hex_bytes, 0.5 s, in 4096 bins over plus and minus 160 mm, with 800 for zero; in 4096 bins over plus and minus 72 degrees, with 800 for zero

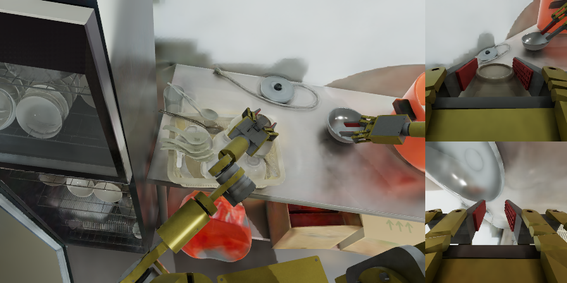R 583 832 657, -47 72 50, -48 26 -83, 34. L 253 752 614, 50 41 77, 76 22 -61, 60. Camera 939, 9 82 56, 99 -10 0

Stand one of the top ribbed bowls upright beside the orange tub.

61C8A578574372796A812BFC7657387EA7EA739C37
